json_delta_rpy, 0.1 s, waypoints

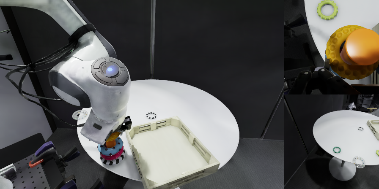R 375 -109 132, 15 42 -90, 93 -35 -1, 77. Camera 185 -484 536, 60 63 -49, 72 -69 0

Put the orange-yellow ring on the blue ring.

{"arm": {"position": {"x": 4.5, "y": -5.8, "z": -26.7}, "rotation": {"roll": -1.3, "pitch": 0.4, "yaw": 0.4}, "grip": 0.69}}
